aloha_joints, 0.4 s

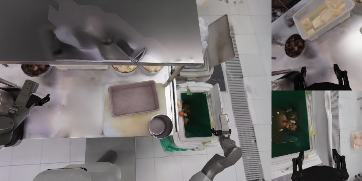R joints -27 41 54 -82 -25 38 59, 228 -745 24, 36 -37 -85, 0 -92 40, 72. L joints -129 78 106 -133 -143 56 62, 405 247 297, 68 -3 -73, -35 -89 -29, 71. Camera 225 -158 1054, 24 -5 -97, -1 -100 5
[-2.252, 1.359, 1.852, -2.330, -2.495, 0.979, 1.081, 0.98, -0.478, 0.723, 0.936, -1.435, -0.435, 0.668, 1.023, 1.00]

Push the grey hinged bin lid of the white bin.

[-2.252, 1.359, 1.852, -2.330, -2.495, 0.979, 1.081, 1.00, -0.486, 0.568, 0.795, -1.627, -0.543, 0.816, 0.873, 1.00]
